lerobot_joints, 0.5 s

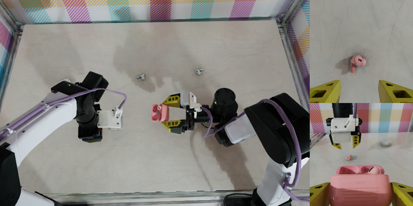R joints 20 113 31 73 -65 -7, 286 -37 104, 8 99 -7, 100 -8 -1, 60. L joints -25 95 62 -58 -1 60, 255 191 59, 0 1 -100, -100 -10 0, 39. Camera -6 2 812, 42 -1 -91, -3 -100 -1
{"right_j1.pos": 20.4, "right_j2.pos": 113.3, "right_j3.pos": 31.3, "right_j4.pos": 73.2, "right_j5.pos": -64.8, "right_j6.pos": -6.6, "right_grip.pos": 65, "left_j1.pos": -24.5, "left_j2.pos": 94.7, "left_j3.pos": 62.3, "left_j4.pos": -57.5, "left_j5.pos": -0.5, "left_j6.pos": 60.3, "left_grip.pos": 42}

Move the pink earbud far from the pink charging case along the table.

{"right_j1.pos": 20.4, "right_j2.pos": 113.3, "right_j3.pos": 31.3, "right_j4.pos": 73.2, "right_j5.pos": -64.8, "right_j6.pos": -6.6, "right_grip.pos": 21, "left_j1.pos": -24.3, "left_j2.pos": 96.5, "left_j3.pos": 60.4, "left_j4.pos": -54.1, "left_j5.pos": -0.3, "left_j6.pos": 60.6, "left_grip.pos": 43}
